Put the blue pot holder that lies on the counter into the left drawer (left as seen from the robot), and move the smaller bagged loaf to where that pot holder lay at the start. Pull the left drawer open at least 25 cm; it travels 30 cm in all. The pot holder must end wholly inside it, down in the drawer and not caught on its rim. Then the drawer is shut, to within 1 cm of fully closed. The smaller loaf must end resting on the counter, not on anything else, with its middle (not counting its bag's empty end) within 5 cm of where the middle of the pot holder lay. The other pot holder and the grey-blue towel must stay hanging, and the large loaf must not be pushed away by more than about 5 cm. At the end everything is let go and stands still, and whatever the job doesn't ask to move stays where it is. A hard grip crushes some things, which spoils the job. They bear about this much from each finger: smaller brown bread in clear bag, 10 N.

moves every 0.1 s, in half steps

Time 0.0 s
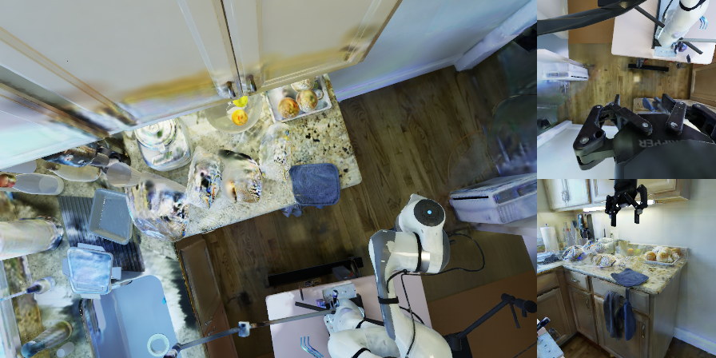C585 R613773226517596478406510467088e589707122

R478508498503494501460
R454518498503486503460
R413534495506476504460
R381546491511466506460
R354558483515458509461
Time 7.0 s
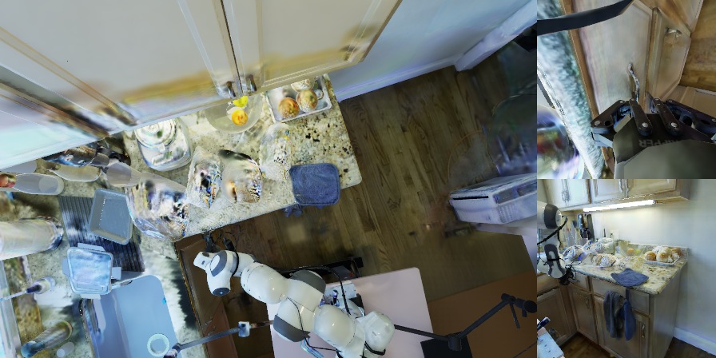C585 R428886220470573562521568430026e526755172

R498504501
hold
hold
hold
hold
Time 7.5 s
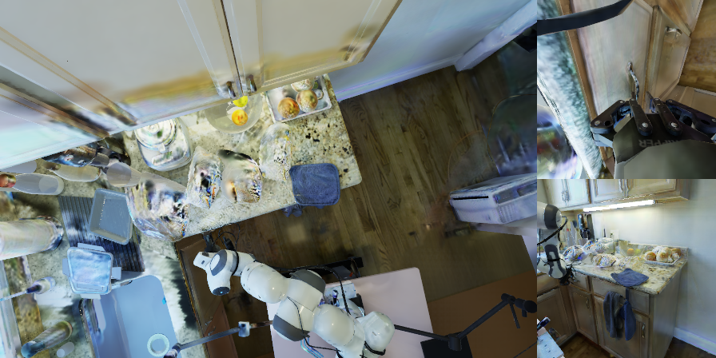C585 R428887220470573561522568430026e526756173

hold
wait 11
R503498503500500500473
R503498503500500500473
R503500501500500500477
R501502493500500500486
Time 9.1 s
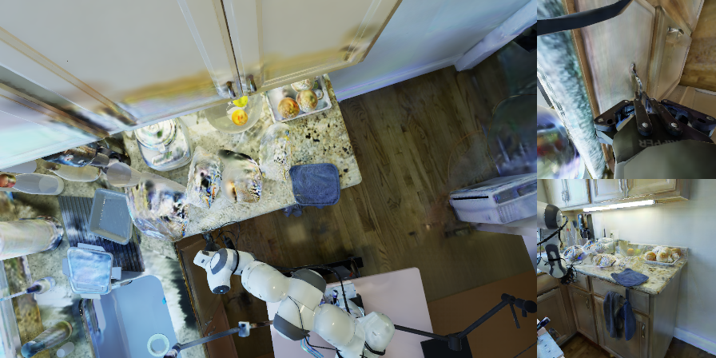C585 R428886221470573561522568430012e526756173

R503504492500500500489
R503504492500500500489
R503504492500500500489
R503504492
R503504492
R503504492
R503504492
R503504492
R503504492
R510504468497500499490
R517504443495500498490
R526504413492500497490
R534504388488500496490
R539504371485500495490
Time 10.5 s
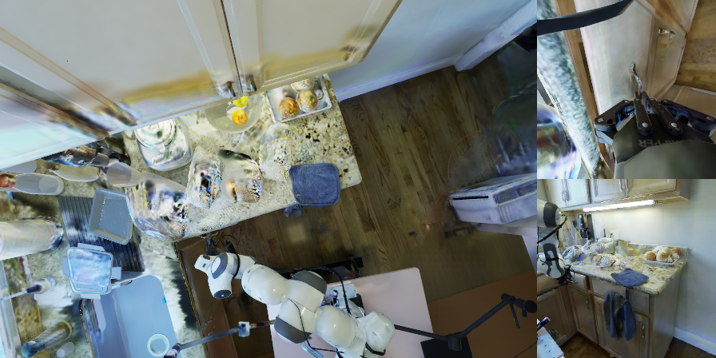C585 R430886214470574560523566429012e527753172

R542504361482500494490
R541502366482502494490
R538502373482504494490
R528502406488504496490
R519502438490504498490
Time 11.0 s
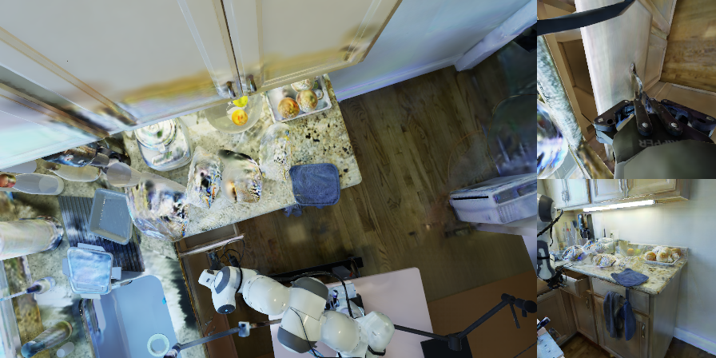C585 R435886197471579554525560425012e528747168

R512500462495504498490
R508500477496504500490
R506500484496506500490
R506500484496506500490
R506500484496504500490
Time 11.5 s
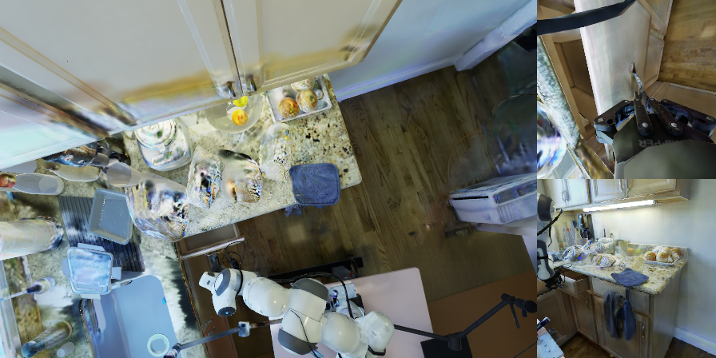C585 R436886195472580553525560424012e528747167

R505500487
R504500490
R502500495
hold
hold
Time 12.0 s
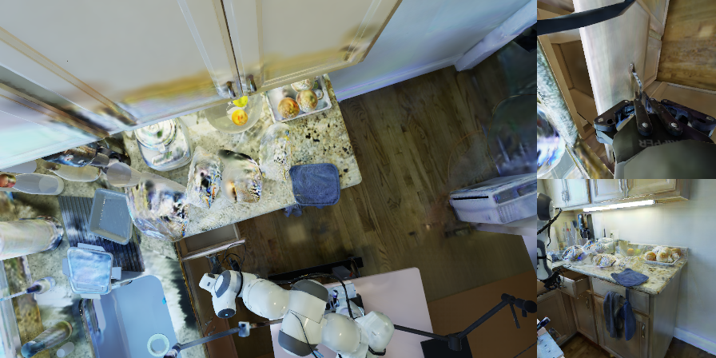C585 R436886192472581552524559423012e528746167

hold
hold
R499500503500500500540
R499500503500500500540
R499500503500500500540
R492494508503500501538
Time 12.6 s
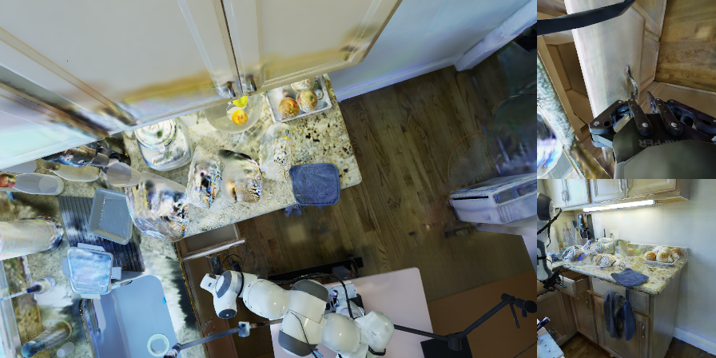C585 R438888191473582551525557422035e528746167

R488490514503500503530
R486488519505500502521
R487488521505500502512
R487488521
R492492518
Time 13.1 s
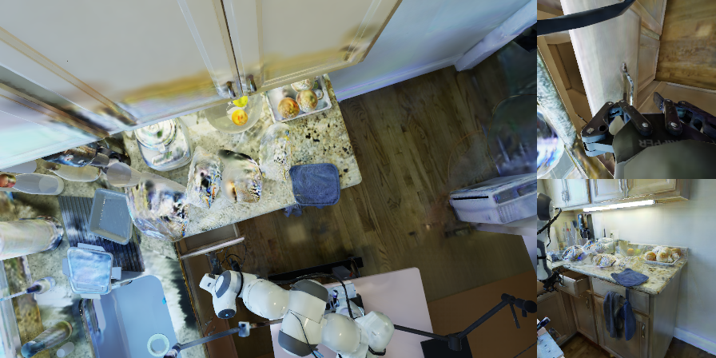C585 R436887192473581552524558422060e528746167

R496496512
R499498507
hold
hold
hold
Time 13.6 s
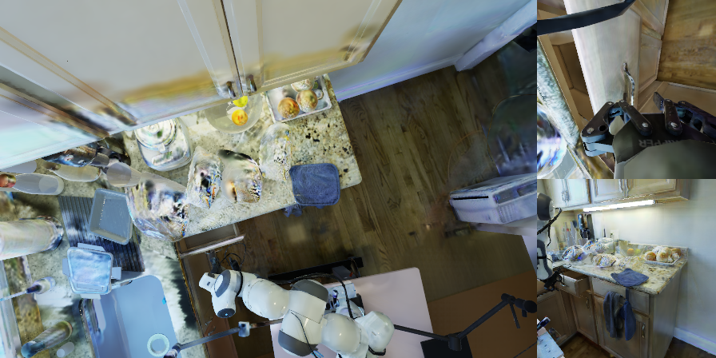C585 R436886193472581553523559422060e528746167

hold
hold
hold
R507486486497500499500
R512468476493500499500
R522440469488500496500
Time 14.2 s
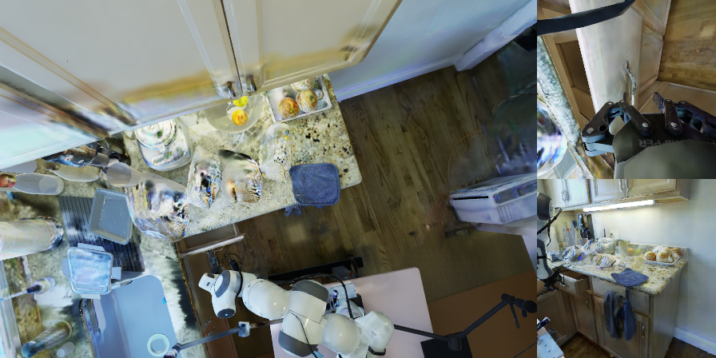C585 R436884193472580553525559423060e529744166

R535416464482502494500
R549392471473502492500
R561378479468500492500
R564386503466500491500
R564402523466500492500
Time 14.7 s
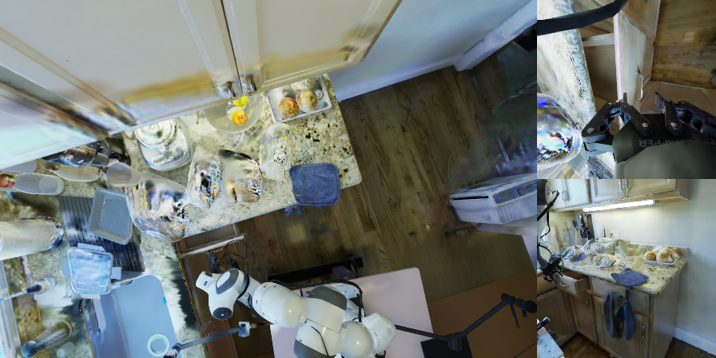C585 R440868193477587544526550417060e539733165

R556440541469500493500
R545474551472500495500
R529518538477500497500
R516548522478500498500
R501570502481500501500
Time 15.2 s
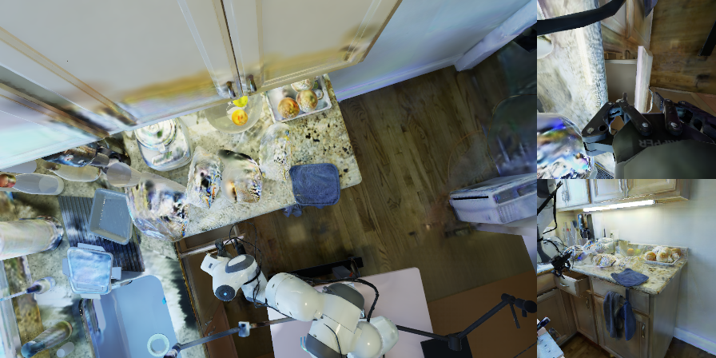C585 R450862206484592535529538412060e548729169

R488582492482500503500
R484570483485500506500
R482552477487500505500
R483530466488498507500
R485514459490500506500
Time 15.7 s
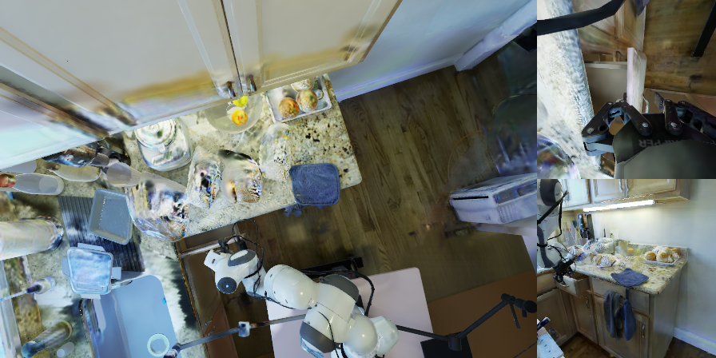C585 R452872205485595529529532410060e545734174

R489504453490500506500
R495502446487500505500
R503500425482500503500
R512498404475502502500
R527494372466502497500
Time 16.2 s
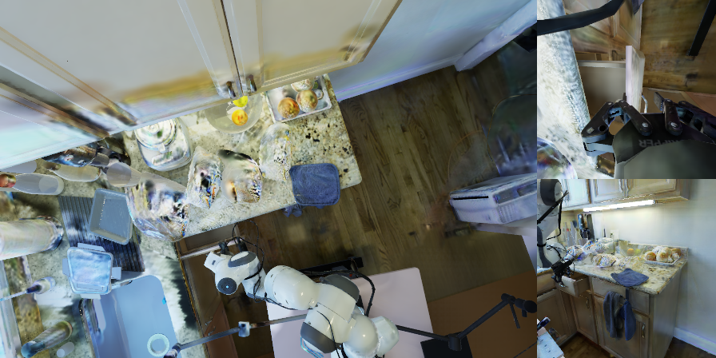C585 R452872201486596525529528409060e546733174

R537492350459500495500
R549490337456500493500
R553488332455500491500
R559486335455500491500
R561486340457500490500
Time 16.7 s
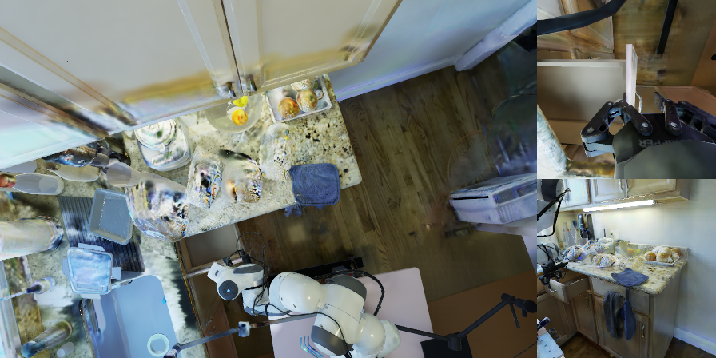C585 R459871177491600501530504405060e552730174

R557486361461502490500
R552486381466502491500
R540488420475504493500
R527490452485504495500
R515492474491504499500
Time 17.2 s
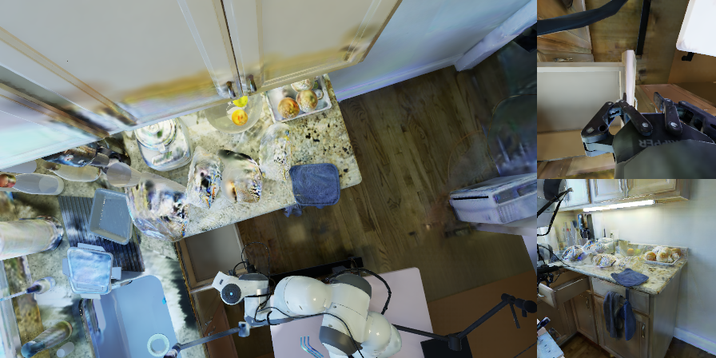C585 R466870162496599486531488406060e556728175

R506492484494504500500
R503492486494504500500
R502492484494504500500
R502492484
R501494487
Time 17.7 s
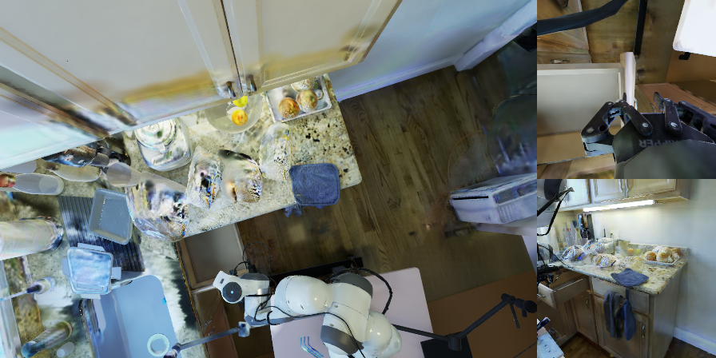C585 R466870161496599484530486406060e557728175

R500494489
R498494494
R497496497
R497496499
R496496502
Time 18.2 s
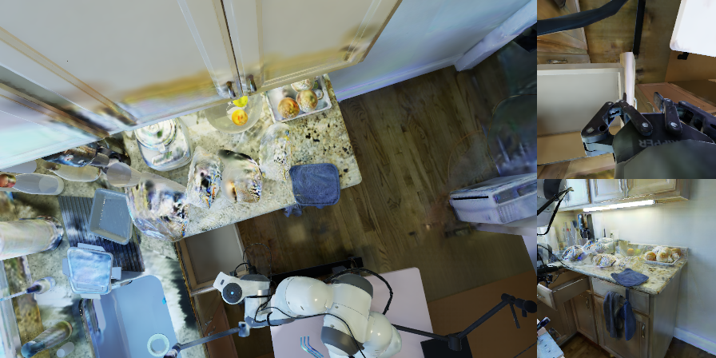C585 R467869159496599483529485406060e557728175

R496498502
R496498502
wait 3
R494496518
R492492534
R491466536
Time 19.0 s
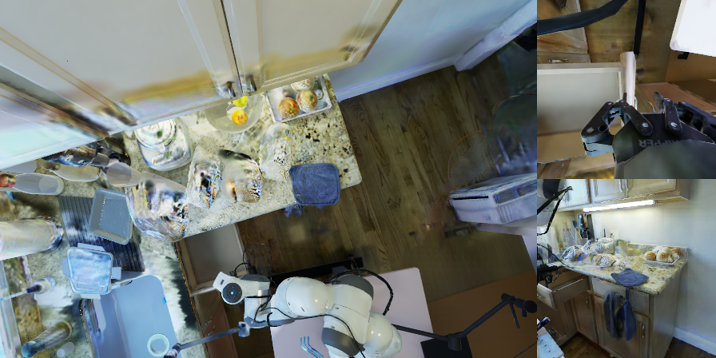C585 R466869160496599483529485406060e557728174

R491442536
R501414539504500498500
R514396544506500498500
R540400565512500497500
R566412585516502498500
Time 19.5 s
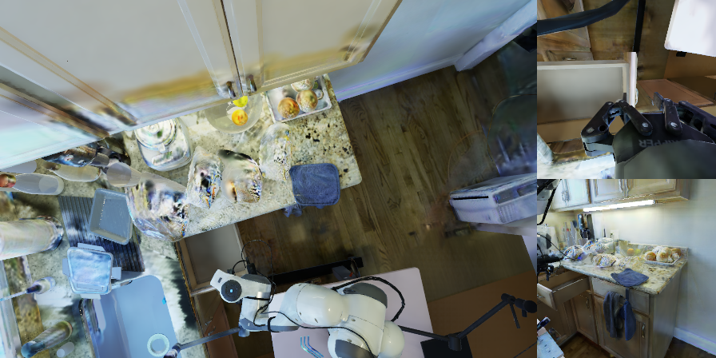C585 R466853166493598483529486405060e566720168

R582434593520504496500
R586450592520504496500
R579460584519502494500
R567464578517502495500
R562460580518502497500
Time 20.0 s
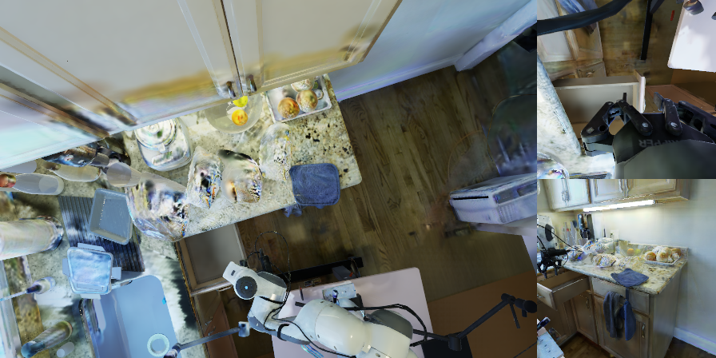C585 R480845178494600492526494404060e576712155

R559454584515504500500
R568438601518504501500
R575424616519506505500
R583410626519508509500
R591402629521510513500
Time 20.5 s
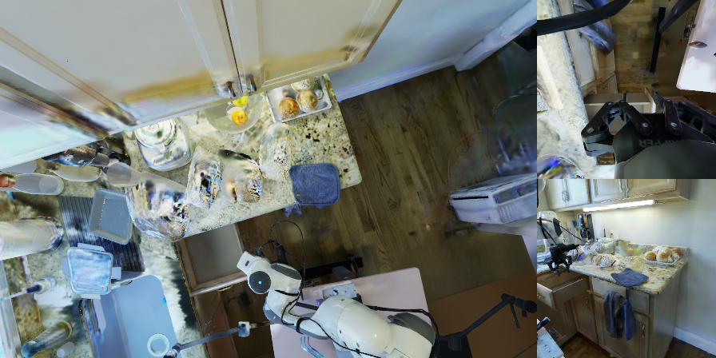C585 R497839195500600504526504404060e590711153

R600402630524512516500
R606404629527512517500
R614412628528514516500
R620420627530514515500
R626430625535514516500
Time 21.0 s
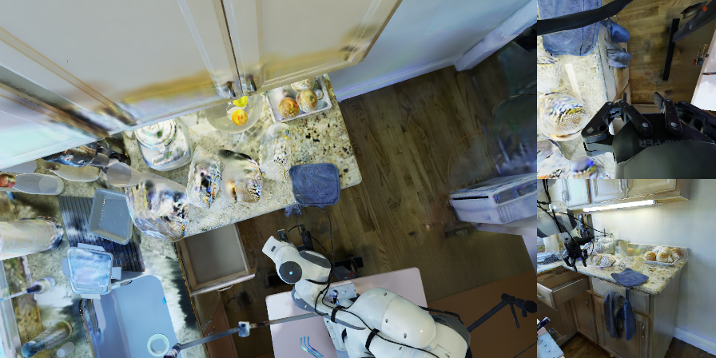C585 R520831216498598518522518404060e614715151

R633440622537514515500
R638448618538514514500
R640454617539516516500
R633462616540514518500
R630472615540514518500
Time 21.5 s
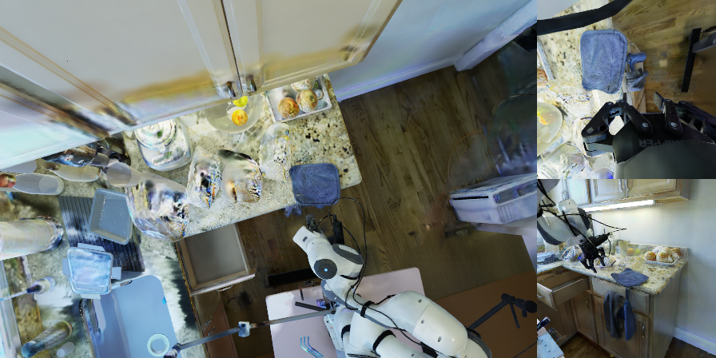C585 R547829233498593536517535408060e630720141

R605496606535512516500
R582518598530512514500
R547532582522510512500
R526538572518508508500
R509516563515506505500
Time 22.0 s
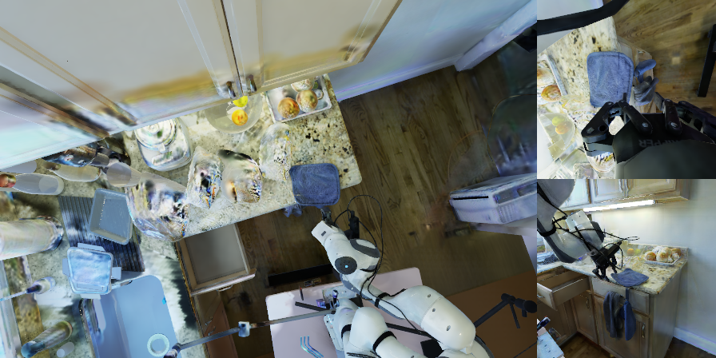C585 R560839241495590544512544411060e632722140

R501492560514506503500
R501474558514506503500
R503468555515506505500
R505468552513504505500
R506468550514504507500
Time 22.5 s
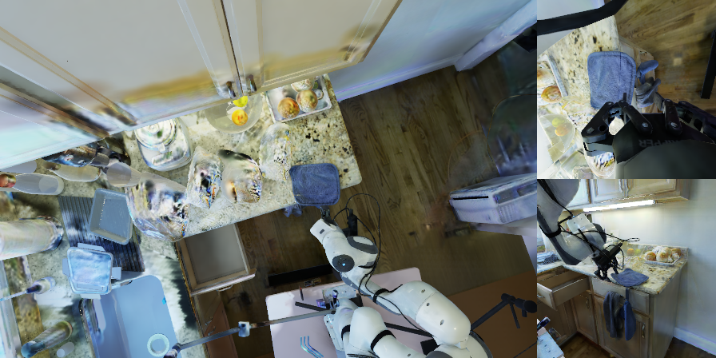C585 R560840244496589546511546412060e629720144

R504474542511504506500
R503484527508504503500
R498492512
R497498503
hold
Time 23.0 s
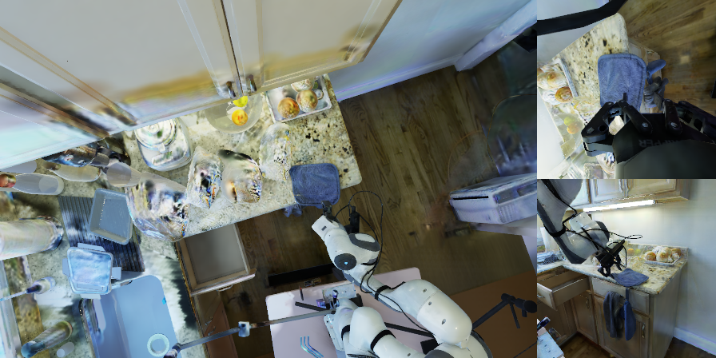C585 R560837249495586550509550414060e629720144

hold
R503502497
R503502497
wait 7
R499520509500502500500
R498538520500506500500
R491560534500510500500
R481568549500512500500
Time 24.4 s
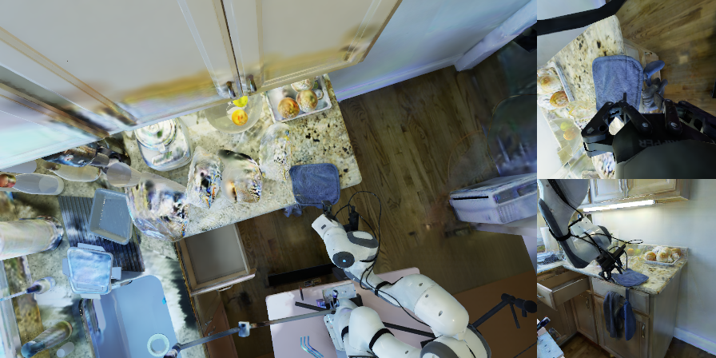C585 R561844249497587549506549413060e627721150

R479560554502510499500
R482550551502506499500
R490538543
R495536535
R496528532
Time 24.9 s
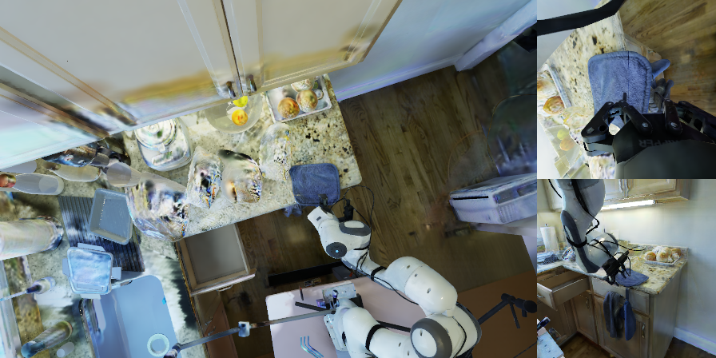C585 R559852257498587550503550414060e624724162

R493524529
R491516530
R491512530
R491502525
R491496521
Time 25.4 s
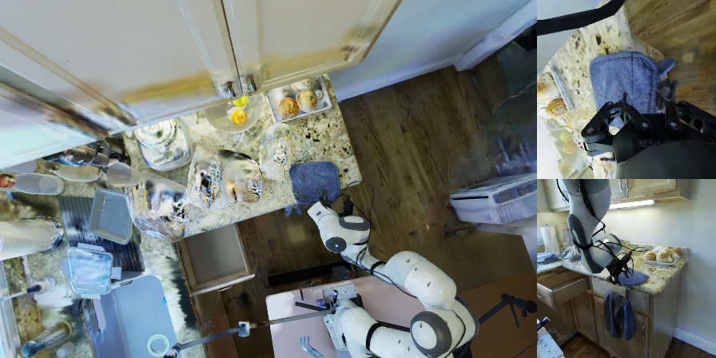C585 R559852261498586551502551414060e625727166

R493490514
R491488510
R491492504
R491496499
R494500496
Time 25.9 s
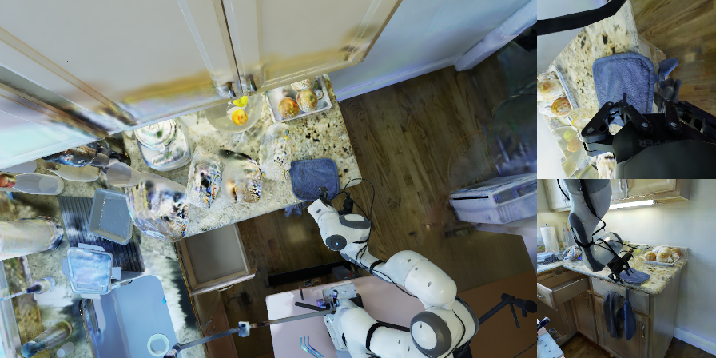C585 R559850264498586552501552414060e624727166

R496502495
R498502494
R498502496
hold
hold
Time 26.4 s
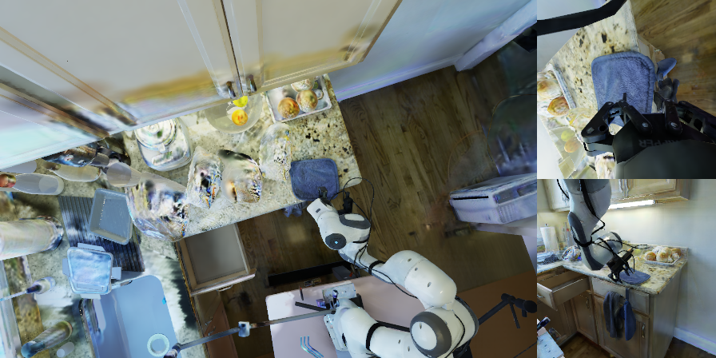C585 R558850264498587550503550413060e624727166

hold
hold
hold
hold
hold
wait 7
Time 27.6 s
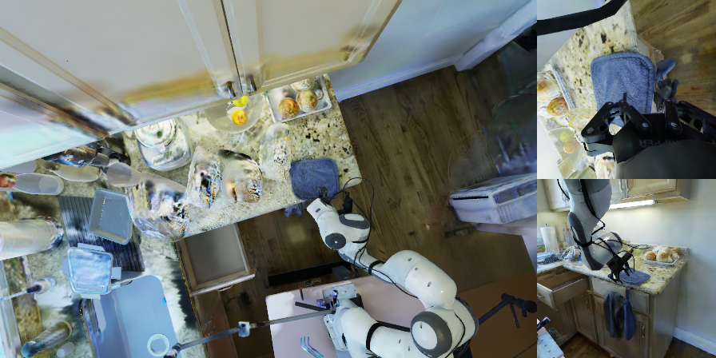C585 R558850264498587550502550413060e625727166

R500500500500500500460
R500500500500500500460
R500500500500500500460
R500500500500500500460
R500500500500500500462
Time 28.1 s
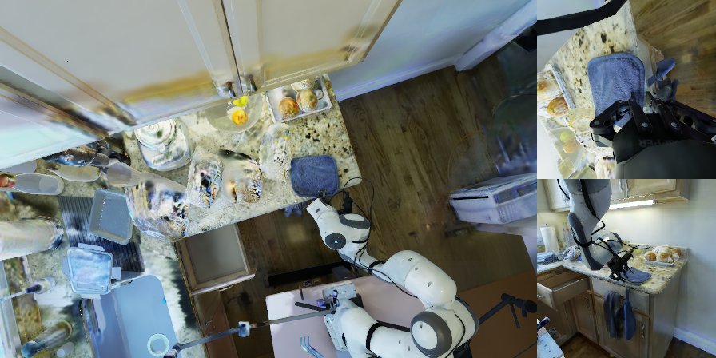C585 R558850263498587550502550413024e625727166

R500500500500500500471
R500500500500500500481
R500500500500500500487
R500500500500500500487
R500500500500500500487
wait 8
R499490503
R499478507
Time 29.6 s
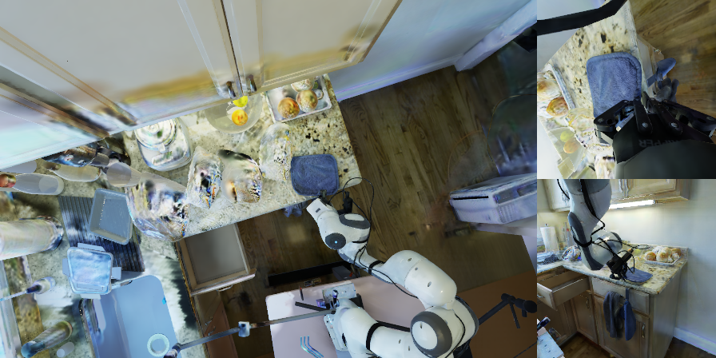C585 R558850263498587549502549413013e625727166

R500462515497500499490
R505446522496500500490
R511430530490500498490
R513420536485502495490
R513406540481500495490
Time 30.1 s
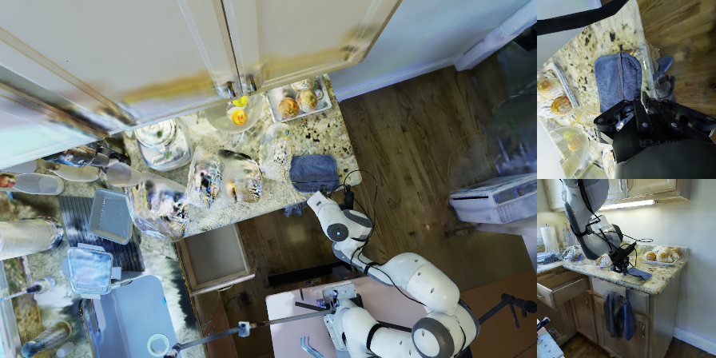C585 R557841267497591542501542409013e624725163

R511396541476500495490
R509380542474498496490
R508370540471498499490
R508366540472498501490
R508364540471500503490
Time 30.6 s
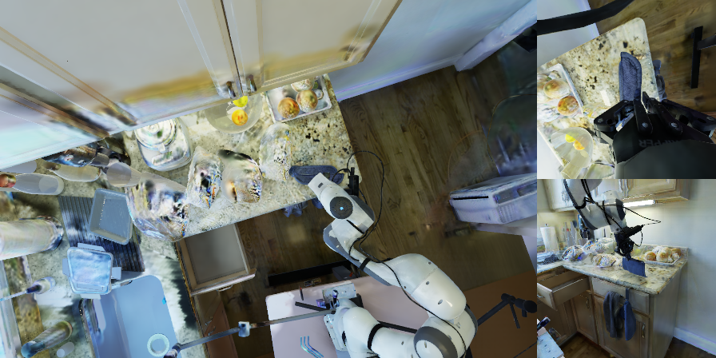C585 R557821272501596527503527404013e624724162

R507382538476500504490
R507398536477500503490
R507434527486500502490
R508464520492500501490
R513486516
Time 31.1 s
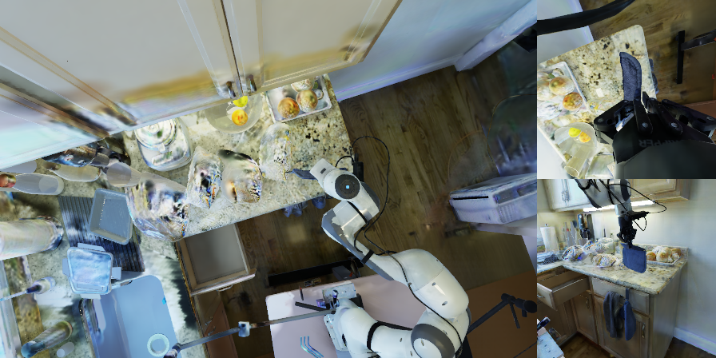C585 R556804276499599514503514401013e621725166

R517498515
R517500515
R517498515
R514496512
R508496508
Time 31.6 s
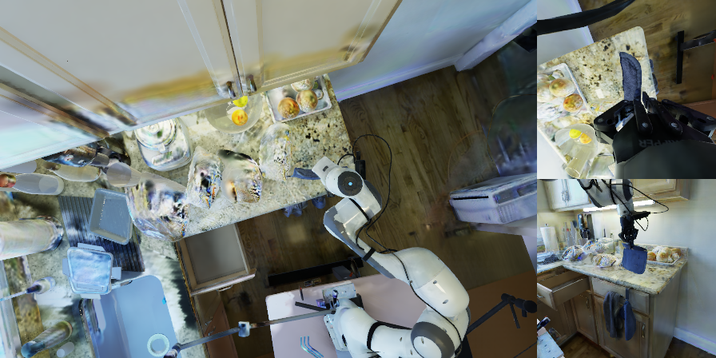C585 R558804277499599514503514401013e621726167

R503498503
hold
hold
hold
hold
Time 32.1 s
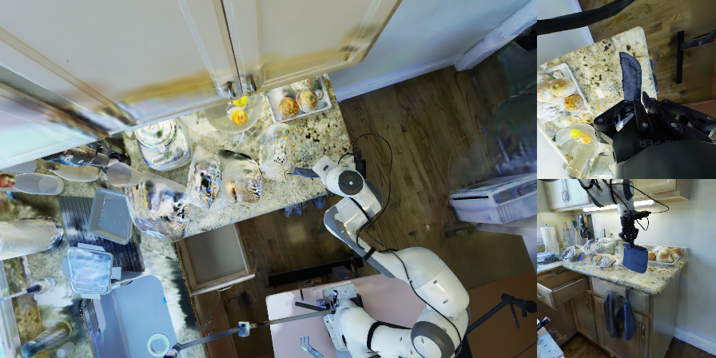C585 R558804277499599513503513401013e621726167

hold
hold
hold
hold
hold
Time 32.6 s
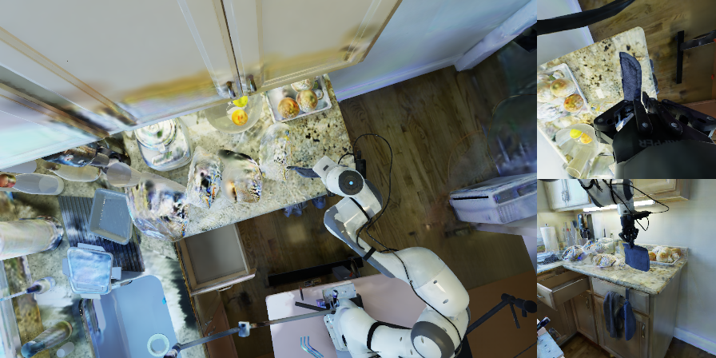C585 R558804277499599513503513401013e621726167

hold
hold
hold
hold
hold
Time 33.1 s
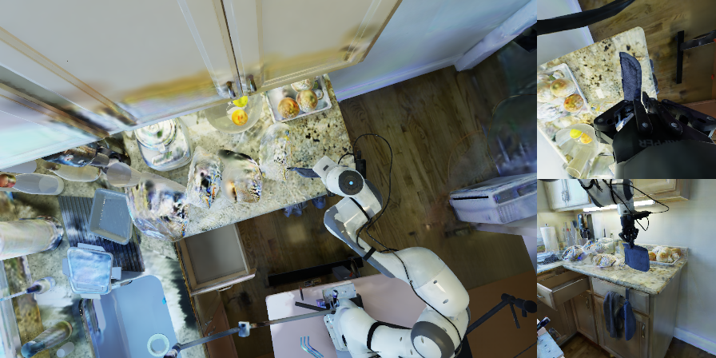C585 R558804277499599513503513401013e621726167

hold
hold
hold
hold
hold
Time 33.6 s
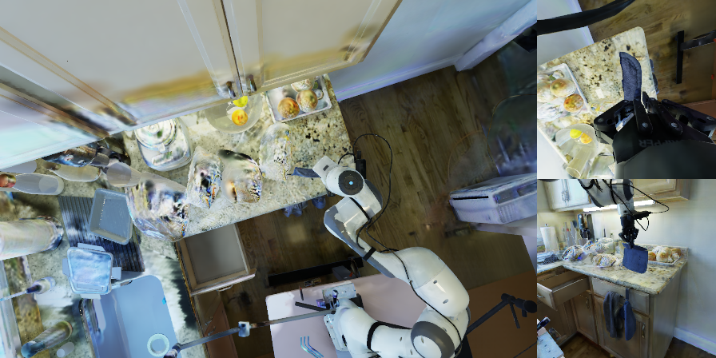C585 R558804277499599513503513401013e621726167

hold
hold
hold
hold
hold
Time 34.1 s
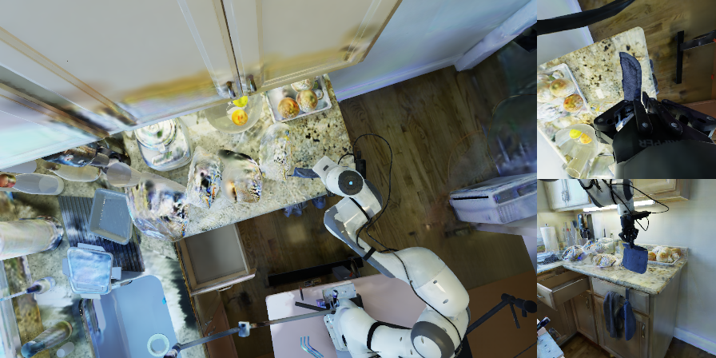C585 R558804277499599513503513401013e621726167

hold
hold
hold
hold
hold
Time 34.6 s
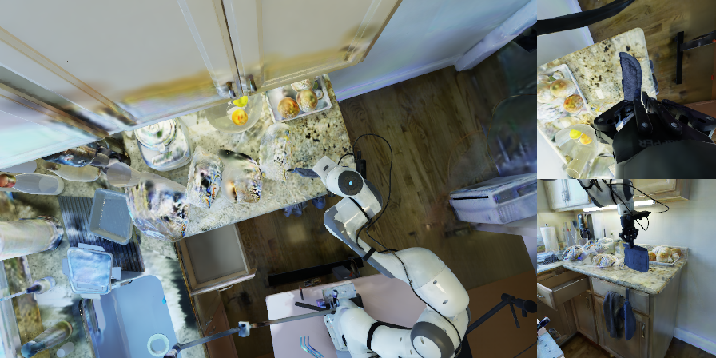C585 R558804277499599513503513401013e621726167

hold
hold
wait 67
R492478492
R485458485498496501490
R469424467497494499490
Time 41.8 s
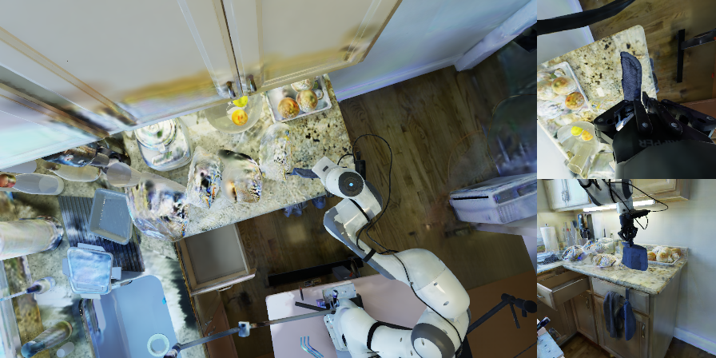C585 R556801276497599514503514401012e621725166

R459402454494490496490
R434390436492488492490
R413388428492486490490
R391412422492484490490
R375436420494486490490
